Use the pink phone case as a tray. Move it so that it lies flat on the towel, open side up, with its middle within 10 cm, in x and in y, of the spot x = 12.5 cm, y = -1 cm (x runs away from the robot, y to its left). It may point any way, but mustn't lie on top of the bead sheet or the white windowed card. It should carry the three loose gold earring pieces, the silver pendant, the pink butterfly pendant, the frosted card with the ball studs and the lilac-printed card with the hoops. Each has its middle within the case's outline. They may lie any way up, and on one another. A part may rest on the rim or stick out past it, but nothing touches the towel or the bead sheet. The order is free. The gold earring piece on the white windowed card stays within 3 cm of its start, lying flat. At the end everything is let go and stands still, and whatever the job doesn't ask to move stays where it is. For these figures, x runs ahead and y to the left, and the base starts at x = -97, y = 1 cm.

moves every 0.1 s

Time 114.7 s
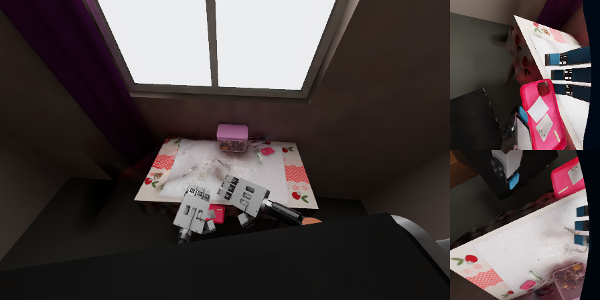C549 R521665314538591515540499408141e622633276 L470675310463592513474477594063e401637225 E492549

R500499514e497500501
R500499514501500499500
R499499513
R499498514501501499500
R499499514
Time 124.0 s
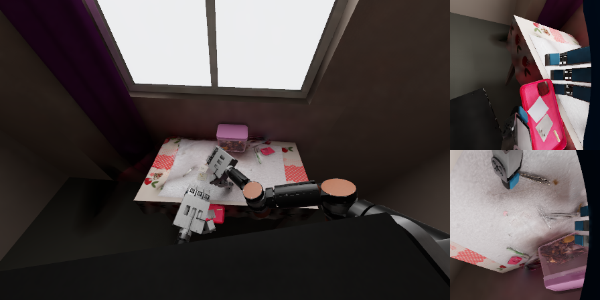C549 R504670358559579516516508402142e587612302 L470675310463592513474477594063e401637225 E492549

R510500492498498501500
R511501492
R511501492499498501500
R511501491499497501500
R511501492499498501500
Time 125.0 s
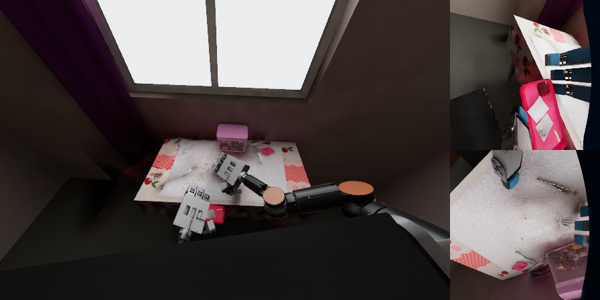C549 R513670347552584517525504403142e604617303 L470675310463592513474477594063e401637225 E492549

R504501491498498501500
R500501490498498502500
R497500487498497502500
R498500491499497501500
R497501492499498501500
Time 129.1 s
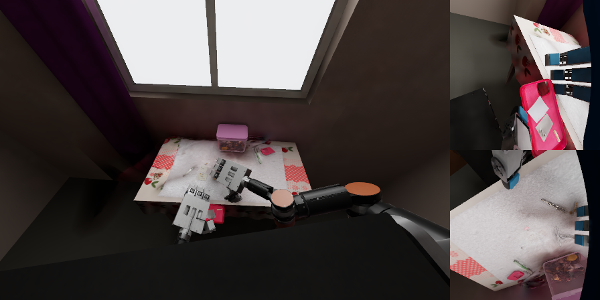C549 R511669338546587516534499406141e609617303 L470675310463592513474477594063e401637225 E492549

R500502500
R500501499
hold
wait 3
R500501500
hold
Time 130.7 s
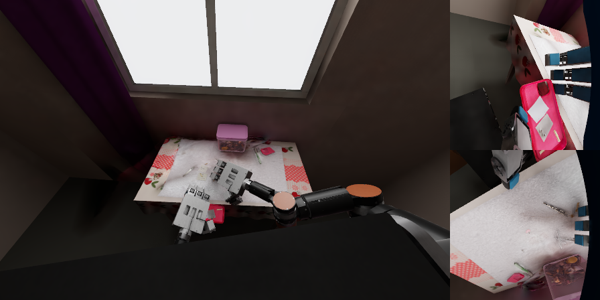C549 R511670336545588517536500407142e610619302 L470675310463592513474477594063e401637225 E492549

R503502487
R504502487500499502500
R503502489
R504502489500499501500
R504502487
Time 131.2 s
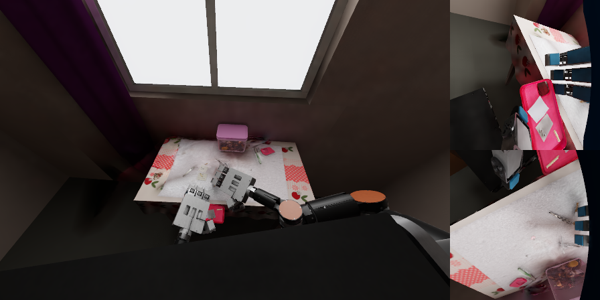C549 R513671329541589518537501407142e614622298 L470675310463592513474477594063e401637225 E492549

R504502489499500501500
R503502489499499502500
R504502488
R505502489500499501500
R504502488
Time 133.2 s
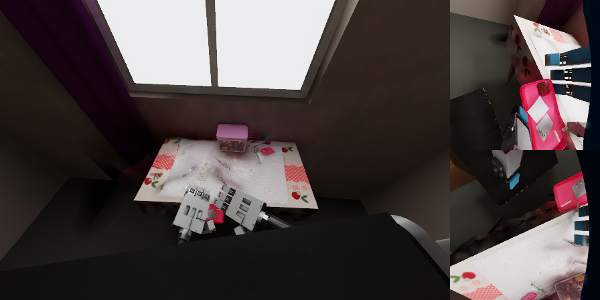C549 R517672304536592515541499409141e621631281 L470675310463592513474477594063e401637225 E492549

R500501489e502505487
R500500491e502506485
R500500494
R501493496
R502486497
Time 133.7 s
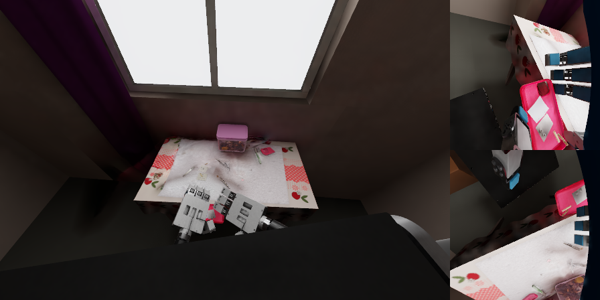C549 R517670300536592515541499409141e621633277 L470675310463592513474477594063e401637225 E492549

R507484501
R512484505e511500494
R507491504e508501492
hold
hold
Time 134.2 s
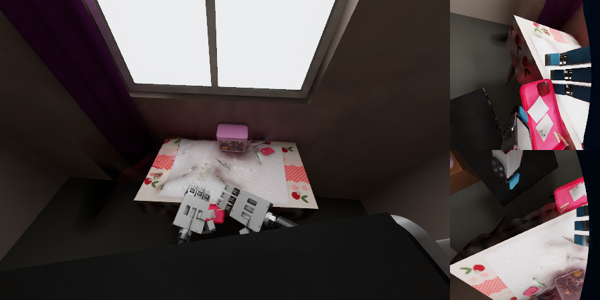C549 R520665301536592515541499409141e623633276 L470675310463592513474477594063e401637225 E492549

hold
R500500506
R500499512
R501499515501501499500
R500499514e498501498
R500499514e499501497
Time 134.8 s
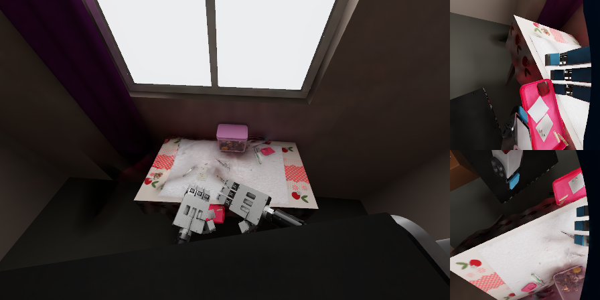C549 R520665307537592515541499409141e623632278 L470675310463592513474477594063e401637225 E492549

R500499513500501500500
R500499514
R500499510501500499500
R500499510
R499499513501501499500e496501499
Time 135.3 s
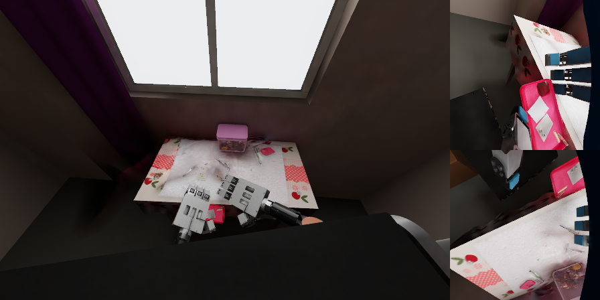C549 R520665313538591516540499408141e622631280 L470675310463592513474477594063e401637225 E492549

R499499515e496501498
R499499513
R500499514501501499500
R499499514
R498499513
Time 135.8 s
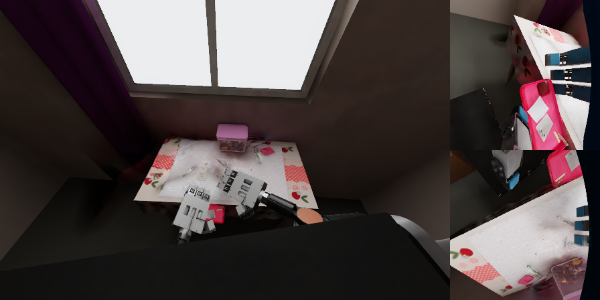C549 R520664321539590516539500408141e620631282 L470675310463592513474477594063e401637225 E492549

R500499510
R498499510501501499500e495501499
R495499512e491501501
R494499511
R495499513501501499500
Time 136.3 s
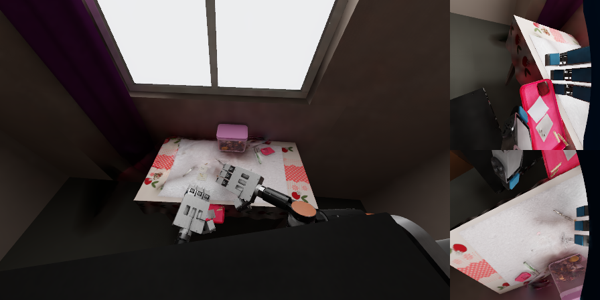C549 R518664327541590517538500407141e618630285 L470675310463592513474477594063e401637225 E492549

R495499513
R494498513
R494499513501500499500
R496499509
R495499508
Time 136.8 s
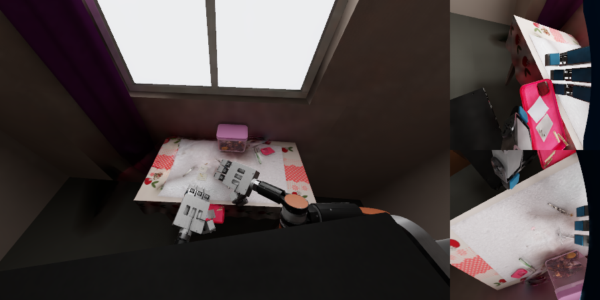C549 R515664333542589517537501407141e614628288 L470675310463592513474477594063e401637225 E492549

R493499510500501499500
R492499511
R491499511501501499500
R492499512
R492499511
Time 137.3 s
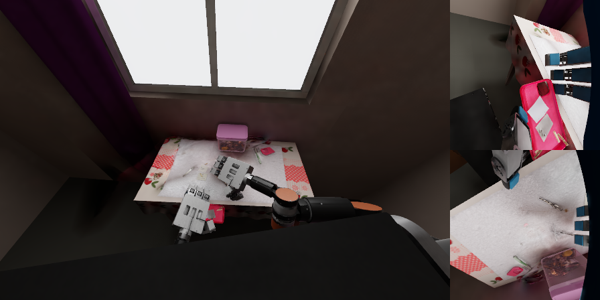C549 R511664339544588517536501407141e608626292 L470675310463592513474477594063e401637225 E492549

R492499511
R494499508501500499500
R494499508
R492499510500501499500
R492499511
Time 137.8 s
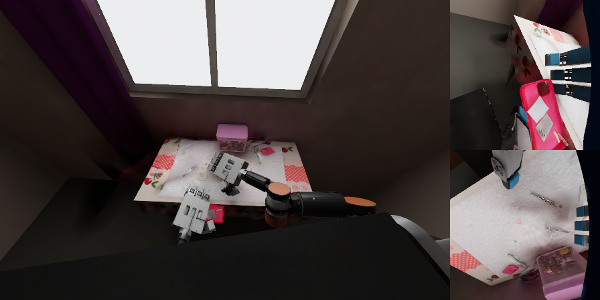C549 R507664345545587517535501406141e603624295 L470675310463592513474477594063e401637225 E492549

R491499511
R492499511501501499500
R492499511
R492499510
R494499508
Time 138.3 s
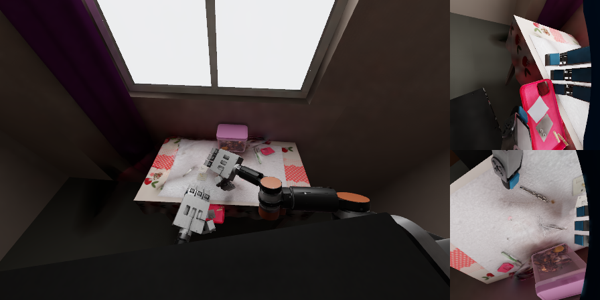C549 R503664350546587518534501406141e598621297 L470675310463592513474477594063e401637225 E492549

R495500507
R495501507501500499500e494492508
R495501507e494491508
R496500508
R496500506
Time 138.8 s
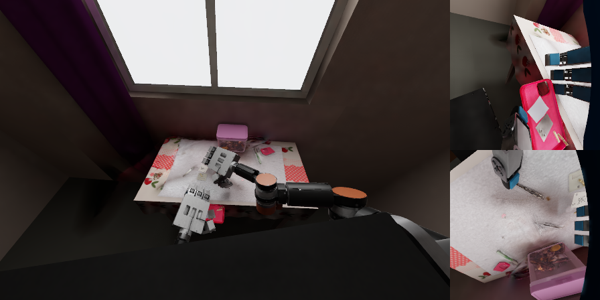C549 R500665354547586518534501406141e595618300 L470675310463592513474477594063e401637225 E492549

R496500505
R496500505501501500500
R497500504
R497501503e498492508
R498501504e498491509
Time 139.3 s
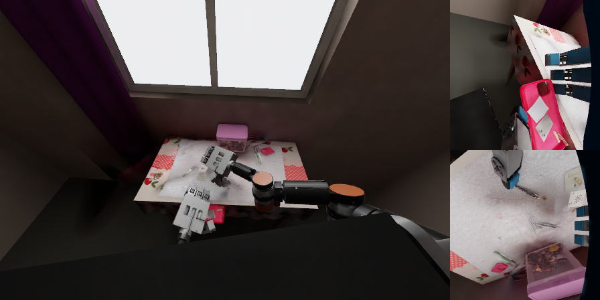C549 R498665356547587518533502406141e593616301 L470675310463592513474477594063e401637225 E492549

R500499506
R498500503
R498500502
R498500502
R498500502
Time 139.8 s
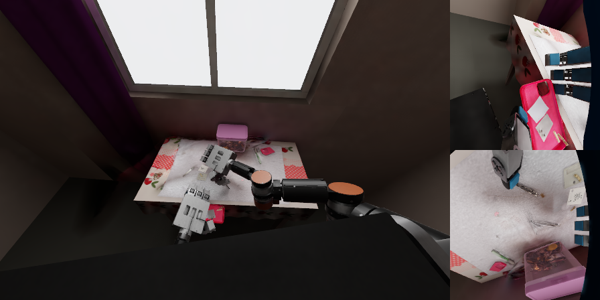C549 R498665358547586518533502406141e592615302 L470675310463592513474477594063e401637225 E492549

R499499502e498494506
R499499502e499493506
R499500504
R499500503
R499500502
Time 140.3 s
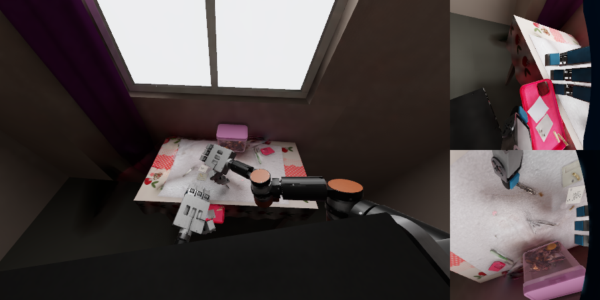C549 R497665359547586518533502406141e592613303 L470675310463592513474477594063e401637225 E492549

R499500502501500499500
R499500502
R498500502
R498500502
hold
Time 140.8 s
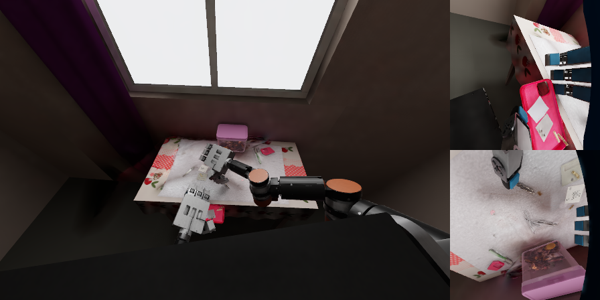C549 R496666360548586519533502406141e590613303 L470675310463592513474477594063e401637225 E492549

Re501495504
Re501495505
hold
hold
hold
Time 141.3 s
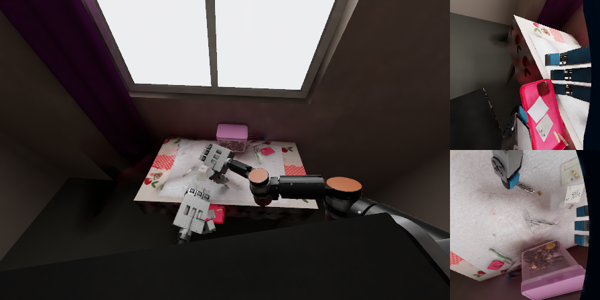C549 R496666360548586519533503406141e590612304 L470675310463592513474477594063e401637225 E492549

hold
hold
hold
R500501500
R500503500
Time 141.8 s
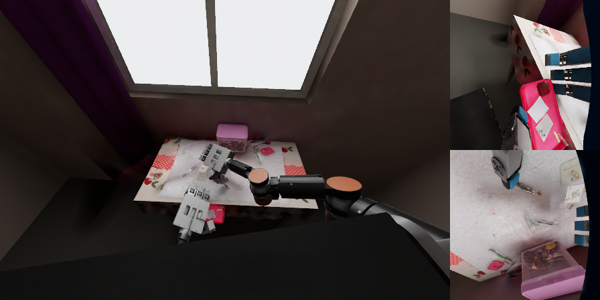C549 R496666360548586519533503406141e590612304 L470675310463592513474477594063e401637225 E492549

R500503500
R500503500
R500503500
R500503500
R500503500
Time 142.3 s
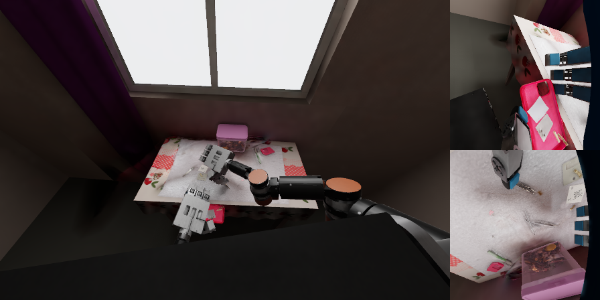C549 R496667360548586519533503406141e590612304 L470675310463592513474477594063e401637225 E492549

R500502500
R500502500
R500503500
R500503500
Re500496504
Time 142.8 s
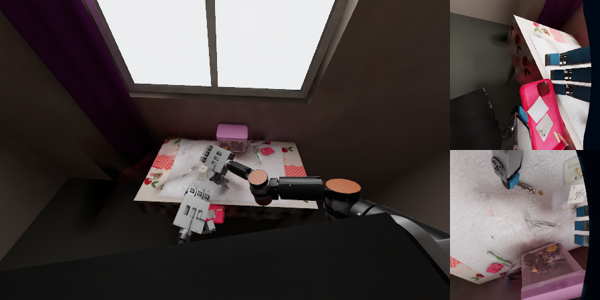C549 R496669360548586519533502406141e590613303 L470675310463592513474477594063e401637225 E492549

R500501500e500496504
R501501501
R500502500
R500503500
hold
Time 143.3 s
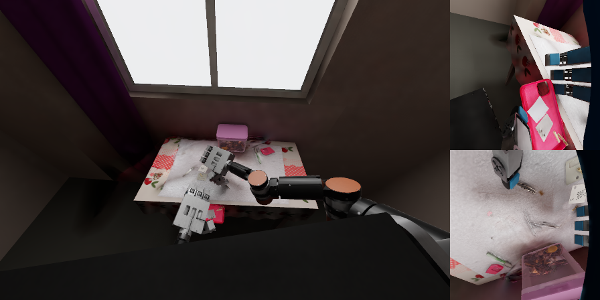C549 R496670360548586519533503406141e590612304 L470675310463592513474477594063e401637225 E492549

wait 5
R500501500
hold
hold
hold
hold
R503501500
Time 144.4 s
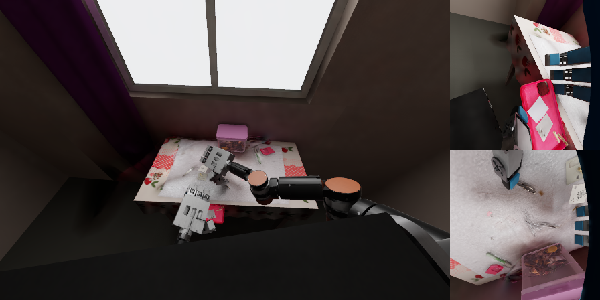C549 R496670360548586519533503406141e590612304 L470675310463592513474477594063e401637225 E492549

R507501500
R511501499
R513500499
R509500499
R509501499
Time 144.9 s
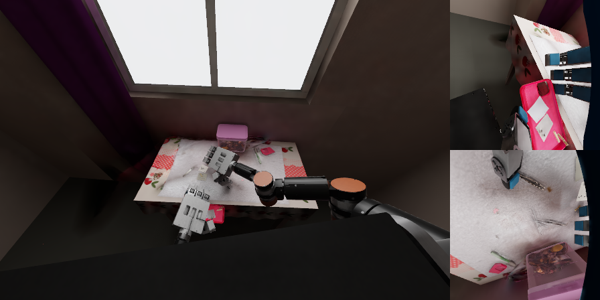C549 R501670359548586519533503406142e596614304 L470675310463592513474477594063e401637225 E492549

R513500499
R514500499
R513501499
R514500499
R514500499
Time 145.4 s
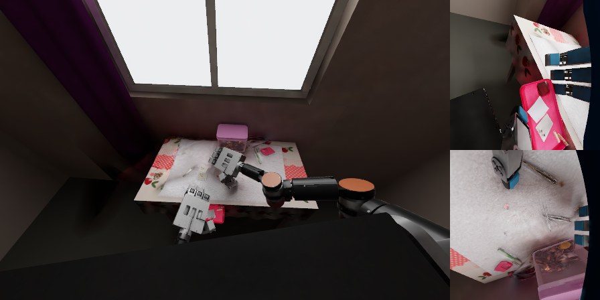C549 R509670358548586519533503406142e603615305 L470675310463592513474477594063e401637225 E492549

R513501498
R513500497
R511500498
R508500494
R507499489499500500500
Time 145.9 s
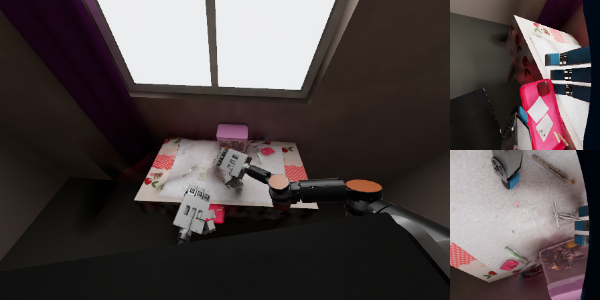C549 R514670356548586519533502406142e609616304 L470675310463592513474477594063e401637225 E492549

R505500491
R503500491499500501500
R502500488
R502500488
R501500488499499500500
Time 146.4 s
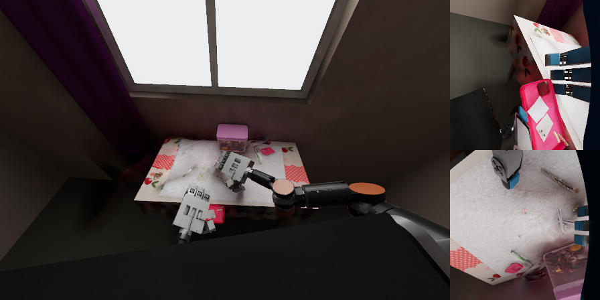C549 R516670350547586518534501406141e612618303 L470675310463592513474477594063e401637225 E492549

R499500487
R499500489
R496500488499499501500
R494500487
R495500489
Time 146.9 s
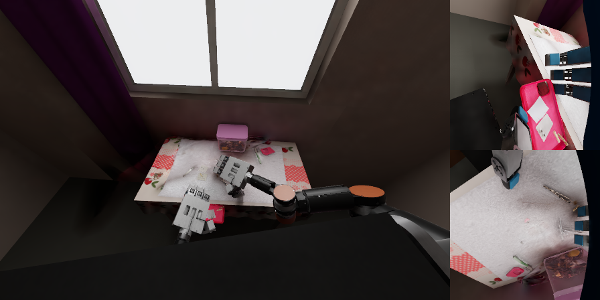C549 R514670344546587518535501406141e612619301 L470675310463592513474477594063e401637225 E492549

R494500490499500500500
R492500489
R493500489499499501500
R496501488
R498501487
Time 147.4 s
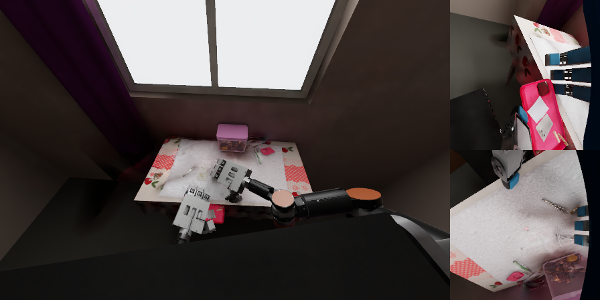C549 R511670338545588517535500406141e610621299 L470675310463592513474477594063e401637225 E492549

R498501489499499501500
R501501490
R504501488500499502500
R504502488
R505503489500499501500
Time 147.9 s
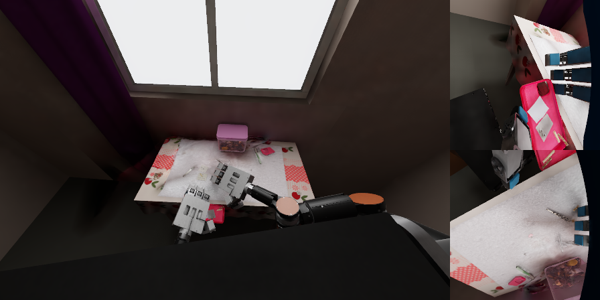C549 R512670332542589517537500407141e612623296 L470675310463592513474477594063e401637225 E492549

R504502487
R504502488499500501500
R504502488499499502500
R505502488
R505502489500499501500
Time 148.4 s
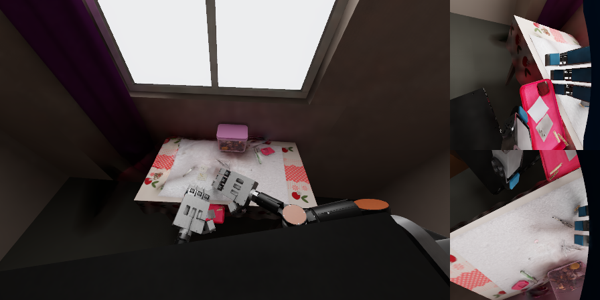C549 R514671325540590517538501408142e616626293 L470675310463592513474477594063e401637225 E492549

R504502488500499502500
R505502487
R505501488499499501500
R503501488
R503501487
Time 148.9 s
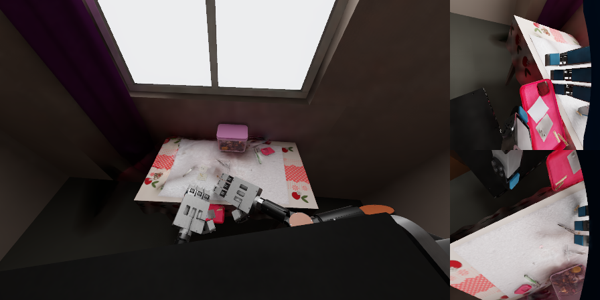C549 R516672318537591518539501408141e620628289 L470675310463592513474477594063e401637225 E492549

R502500487
R502500488499500501500
R501500487e503506487
R501501488499499500500e502506487
R501501487
